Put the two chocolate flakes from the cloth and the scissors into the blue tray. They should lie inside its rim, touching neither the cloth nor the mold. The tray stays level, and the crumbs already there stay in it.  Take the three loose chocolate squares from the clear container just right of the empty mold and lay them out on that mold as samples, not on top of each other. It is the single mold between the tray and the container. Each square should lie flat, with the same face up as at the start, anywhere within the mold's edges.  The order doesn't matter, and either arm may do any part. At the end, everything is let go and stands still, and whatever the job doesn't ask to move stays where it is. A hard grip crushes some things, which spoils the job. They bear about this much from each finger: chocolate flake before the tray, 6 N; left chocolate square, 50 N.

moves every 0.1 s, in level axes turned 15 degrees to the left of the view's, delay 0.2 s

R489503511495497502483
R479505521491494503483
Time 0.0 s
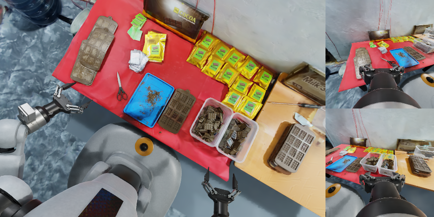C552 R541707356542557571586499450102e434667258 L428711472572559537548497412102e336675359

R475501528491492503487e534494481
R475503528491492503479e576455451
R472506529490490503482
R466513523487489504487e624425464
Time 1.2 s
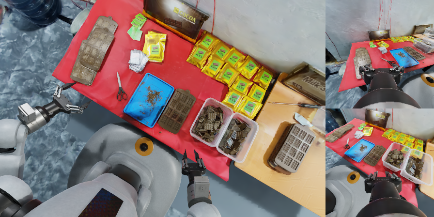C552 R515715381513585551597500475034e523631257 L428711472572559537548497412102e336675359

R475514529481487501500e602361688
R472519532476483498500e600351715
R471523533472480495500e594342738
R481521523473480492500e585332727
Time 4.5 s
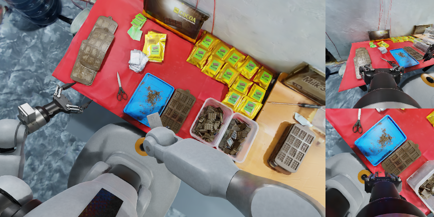C552 R490733408502600507600498505029e540595363 L428711472572559537548497412102e336675359

R497507494499502501500
R498506496500502501500e504510497
R499506495
R497505497
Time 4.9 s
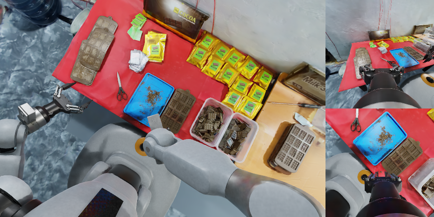C552 R491735406502600506600498502029e541597363 L428711472572559537548497412102e336675359

R497504498
R498504499
R498505499
R499505499e502509500
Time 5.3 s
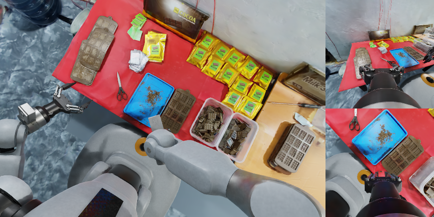C552 R490736406501600506600499502029e542599363 L428711472572559537548497412102e336675359

R499504499e503509499
R498504500
R500500500
hold
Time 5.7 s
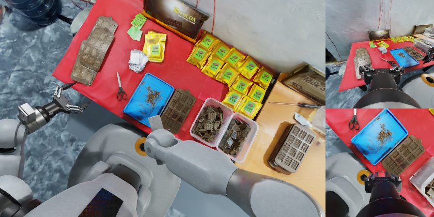C552 R490737406502600506600498502028e543601362 L428711472572559537548497412102e336675359

R500499500
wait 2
R499500500500500500485
R499500500500500500485
R499500500500500500489
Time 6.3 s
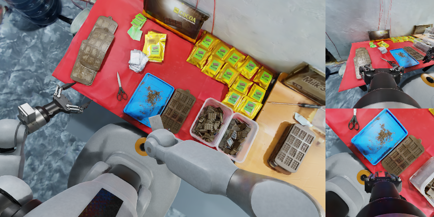C552 R490737406501600506600498502024e543601362 L428711472572559537548497412102e336675359

hold
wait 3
R499494499
R499488498
R499484499
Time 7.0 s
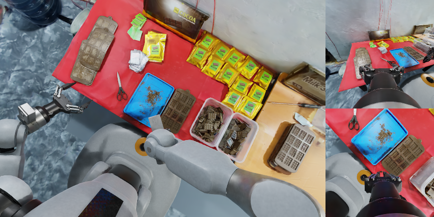C552 R490736406501600506600498502015e543600362 L428711472572559537548497412102e336675359

R499484499
R499490499
R500496500
hold
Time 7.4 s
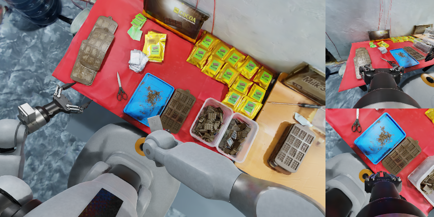C552 R489731405501600506600498502015e542597361 L428711472572559537548497412102e336675359

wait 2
R496500512
R492499524
R490499530
R490500528
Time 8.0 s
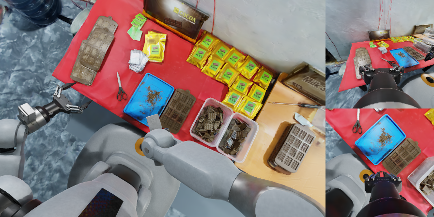C552 R488730410501600506600498502015e541597363 L428711472572559537548497412102e336675359

R491501525e496514513
R493501522e499516509
R493502513
R495505509
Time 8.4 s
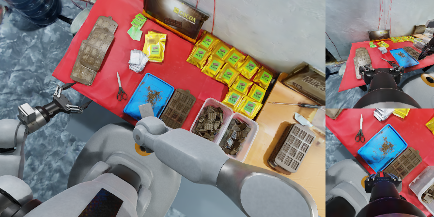C552 R485730419502600506600498502015e538599369 L428711472572559537548497412102e336675359

R496508507
R496508507
R497508505e502515501
R498508502e504516499
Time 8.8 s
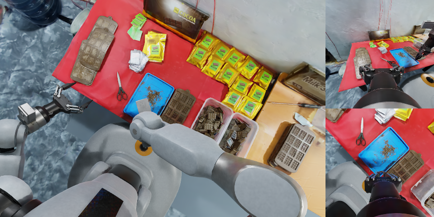C552 R484732423502600506600498502015e538602371 L428711472572559537548497412102e336675359

R498508500
R499506500
R499506501
R499507500
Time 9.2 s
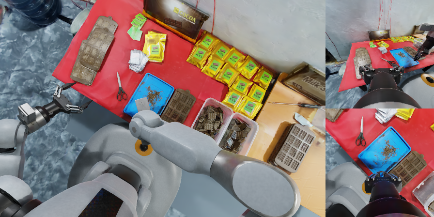C552 R483734424502600506600498502015e538606372 L428711472572559537548497412102e336675359

R499506499500500500511
R499504498500500500511e503508498
R499503499500500500508e503507498
R498502499
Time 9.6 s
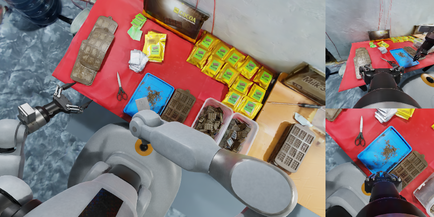C552 R483736424502600507600498502020e538608372 L428711472572559537548497412102e336675359

hold
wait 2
R494490498500503500508
R489479497500506500508
R482481498500506500506
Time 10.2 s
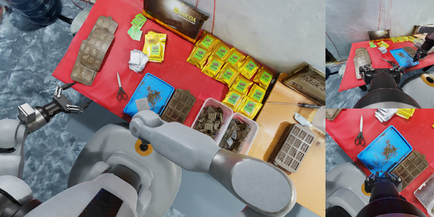C552 R482735423502600506600498499027e538609372 L428711472572559537548497412102e336675359

R480490498500504500500e501514501
R484497498e505523497
R483501496500503502500
R485501496500503501500
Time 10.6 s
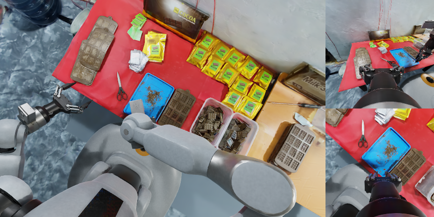C552 R477730422503600506600497493033e538610373 L428711472572559537548497412102e336675359

R486501496e501521499
R491501498e504524495
R490501498500502502500
R492500498
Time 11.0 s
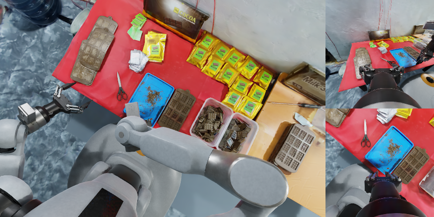C552 R473730422503600506600497491033e539616372 L428711472572559537548497412102e336675359

R493500498e501518497
R493501498500501500500e501522497
R492501498
R493500498
